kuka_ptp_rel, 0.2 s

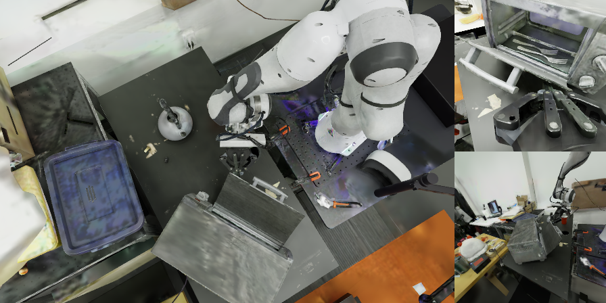R joints -20 9 -8 -153 80 123 21, 408 -22 143, 41 71 -57, 87 -50 0, 0. Camera 537 122 1187, -13 -23 -97, -87 50 0

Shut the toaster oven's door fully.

PTP_REL {A1 1.50, A2 -0.40, A3 1.65, A4 1.57, A5 2.86, A6 0.36, A7 2.27}
GRIP(0.3)
